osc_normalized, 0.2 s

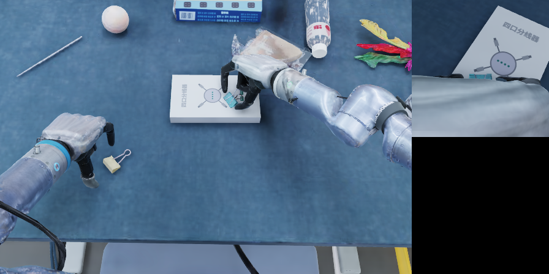R 458 -30 35, -36 57 -74, 84 54 0, 42, tips -17 98 109, -35 134 127, -33 76 79, -49 76 68, -62 75 55. L 287 210 64, -16 -29 -94, 98 -16 -12, 80, tips 8 79 128, 23 147 139, 30 74 94, 41 75 75, 56 74 64. Camera -4 2 715, 47 2 -88, 5 -100 0

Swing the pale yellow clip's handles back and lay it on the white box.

[-0.006, 0.003, 0.067, 0.000, 0.000, 0.000, 0.04, 0.000, 0.000, 0.000, 0.000, 0.000, 0.000, 0.000, 0.000, 0.000, 0.000, 0.000, 0.000, 0.000, 0.000, 0.000, 0.000, 0.000, 0.000, 0.000, 0.000, 0.000, -0.67, 0.000, 0.000, 0.000, 0.000, 0.000, 0.000, 0.000, 0.000, 0.000, 0.000, 0.000, 0.000, 0.000, 0.000, 0.000]
